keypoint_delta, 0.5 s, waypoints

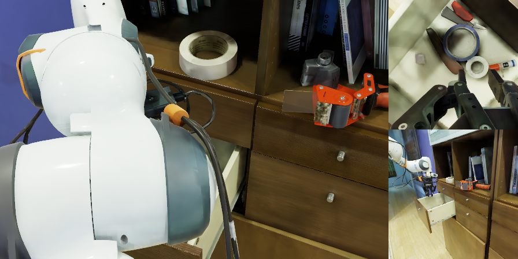R -116 808 742, 14 97 -19, -94 7 -33, 31. Camera 1062, 0 70 72, 100 0 0

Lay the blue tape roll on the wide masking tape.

R495678494510471422500464422
